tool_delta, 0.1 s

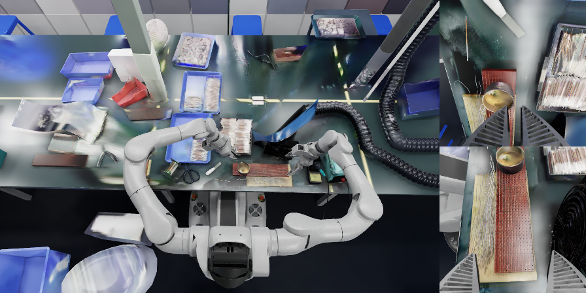R 358 1299 554, -42 91 1, 4 0 100, 101. L 58 1259 595, 43 90 1, 0 0 100, 17. Camera 1393, -2 89 46, 100 2 0

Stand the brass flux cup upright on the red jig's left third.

done
